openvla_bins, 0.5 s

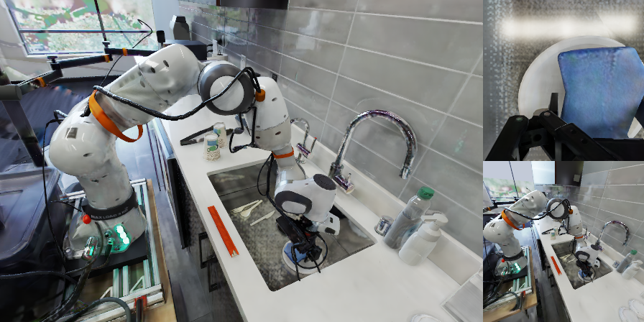R 220 340 888, -7 82 57, -43 -54 72, 77. Camera 811, 5 -82 -57

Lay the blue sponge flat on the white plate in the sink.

128 132 131 128 128 128 105
